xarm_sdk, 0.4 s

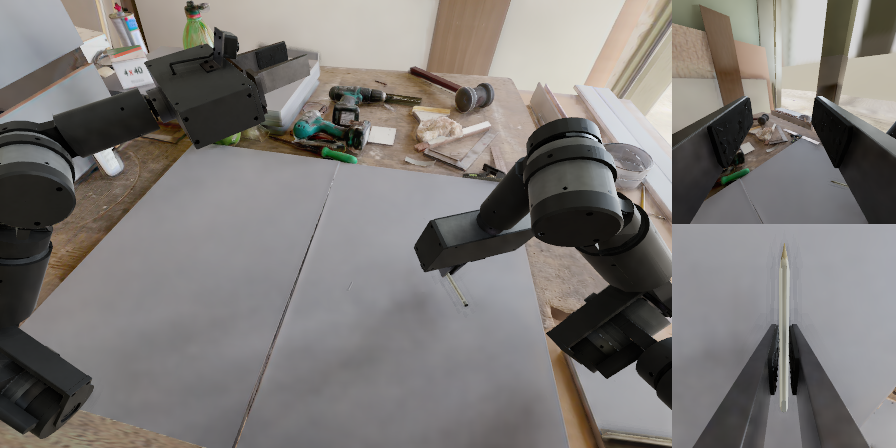R 464 -223 63, 24 5 -97, 19 -98 0, 7. L 597 24 366, 49 -87 8, -87 -50 0, 50. Base. Head -5 45. Camera 152 -6 526, 68 -5 -73, -7 -100 -1
right.set_servo_cartesian([464.3, -222.6, 62.6, -180.0, -14.0, 11.0])
right.set_gripper_position(70)
left.set_servo_cartesian([596.7, 24.1, 366.2, 2.1, -85.2, 117.6])
left.set_gripper_position(492)
base.move(0.0, 0.0, 0.0)
head.move(-5.1, 45.0)

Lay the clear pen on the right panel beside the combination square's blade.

right.set_servo_cartesian([527.1, -302.9, 61.8, -180.1, -14.0, -3.7])
right.set_gripper_position(0)
left.set_servo_cartesian([596.8, 24.2, 366.1, 2.4, -85.3, 117.4])
left.set_gripper_position(490)
base.move(-0.1, 0.1, 0.0)
head.move(-5.0, 44.9)
